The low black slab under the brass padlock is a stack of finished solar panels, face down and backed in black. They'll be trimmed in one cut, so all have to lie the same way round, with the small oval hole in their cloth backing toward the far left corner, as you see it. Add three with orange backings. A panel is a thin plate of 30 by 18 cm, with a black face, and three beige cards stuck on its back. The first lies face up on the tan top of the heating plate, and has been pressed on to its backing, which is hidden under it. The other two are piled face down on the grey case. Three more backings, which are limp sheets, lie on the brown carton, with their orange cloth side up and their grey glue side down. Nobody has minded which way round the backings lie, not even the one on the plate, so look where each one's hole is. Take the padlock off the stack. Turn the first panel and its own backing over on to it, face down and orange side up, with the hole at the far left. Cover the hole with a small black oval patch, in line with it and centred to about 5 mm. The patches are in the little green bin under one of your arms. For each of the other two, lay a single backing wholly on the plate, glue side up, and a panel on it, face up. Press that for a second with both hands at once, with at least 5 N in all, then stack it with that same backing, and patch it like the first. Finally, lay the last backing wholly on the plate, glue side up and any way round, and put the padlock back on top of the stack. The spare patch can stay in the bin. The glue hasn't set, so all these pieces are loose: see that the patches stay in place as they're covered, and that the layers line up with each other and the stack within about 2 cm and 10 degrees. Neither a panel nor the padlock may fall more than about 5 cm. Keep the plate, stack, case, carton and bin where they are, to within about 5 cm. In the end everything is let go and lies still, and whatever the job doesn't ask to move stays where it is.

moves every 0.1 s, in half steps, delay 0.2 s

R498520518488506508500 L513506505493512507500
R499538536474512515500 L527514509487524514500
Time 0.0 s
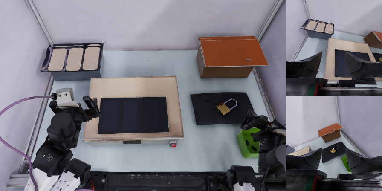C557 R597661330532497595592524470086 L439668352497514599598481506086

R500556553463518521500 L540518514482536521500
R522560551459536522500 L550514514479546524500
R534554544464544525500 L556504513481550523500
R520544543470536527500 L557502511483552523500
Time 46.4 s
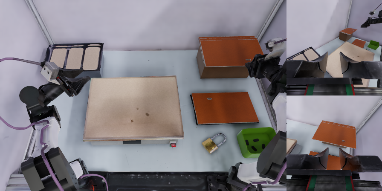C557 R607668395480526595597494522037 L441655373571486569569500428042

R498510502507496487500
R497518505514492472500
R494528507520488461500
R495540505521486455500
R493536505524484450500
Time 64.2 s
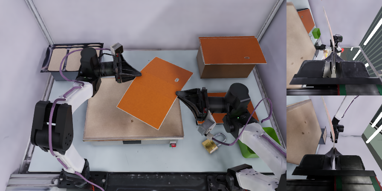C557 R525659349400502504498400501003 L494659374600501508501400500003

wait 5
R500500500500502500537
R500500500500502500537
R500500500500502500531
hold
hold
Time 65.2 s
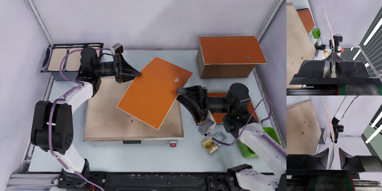C557 R525659349400502504498400500039 L494659374600501508501400500003

hold
hold
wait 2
R527502487
R551504471
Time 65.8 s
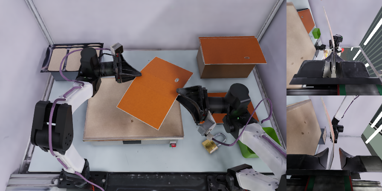C557 R524659349400501504499400500039 L494659374600501508501400500003

R549504469
R554506466490502500500 L500490492515498507498
R551514468482504498500 L499484484528494512498
R558528473467514500500 L499472475542492517498
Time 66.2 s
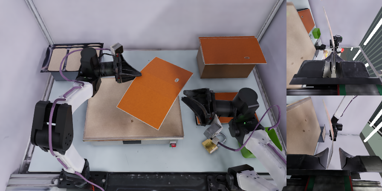C557 R531657346400501507499400497039 L494659374600501508501400500003

R556528477461520502500 L500458467553490519498
R550536484450524504500 L501452464559490520498
R549542491444528505500 L503458466559490522498
R551544498440532506500 L500470467556488524498
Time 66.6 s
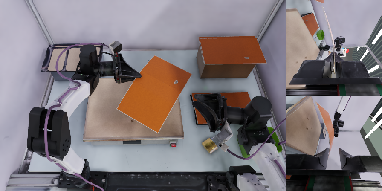C557 R540658341402501518500400504039 L494656371599508512510402481003

R553546499439536508500 L500474471554486525498
R555546501439538508500 L500474471554486525498
R555544499441538509500 L498470471556488524498
R555540499441538510495 L497466473556488524498
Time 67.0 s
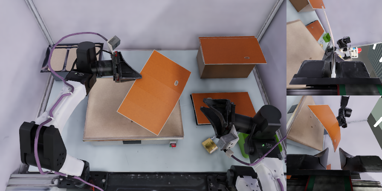C557 R548662339406504534504402522039 L494652366597515520522411459003

R554530495445538509495 L497466473557488522498
R551526490449538510495 L497464475559486522498
R551526488449538508500 L497462475559486522498
R552528486451538509500 L495460476559486522498
